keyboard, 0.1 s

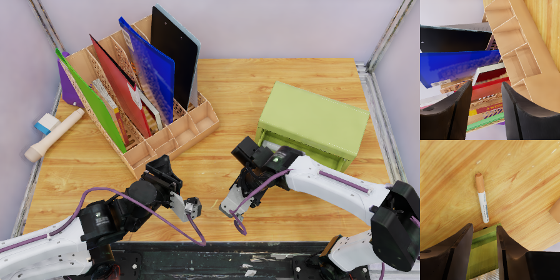R 106 876 389, -26 95 16, -77 -31 56, 30. L -116 779 388, 50 35 79, -10 93 -35, 35. Camera 972, -1 86 51, 100 1 0

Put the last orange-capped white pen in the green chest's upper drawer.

R> a1 f4 w1 l1 L> x1
